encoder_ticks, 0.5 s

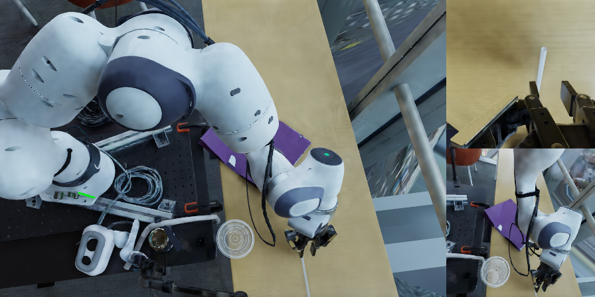R joints 13 50 -32 -106 -26 154 104, 605 -275 41, 0 -57 -82, 100 2 -1, 31. Camera 371 -241 913, 3 32 -95, 100 -10 0
2191,2618,1685,840,1753,3805,3233,31

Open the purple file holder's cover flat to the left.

1967,2355,1961,783,2125,3522,2848,45
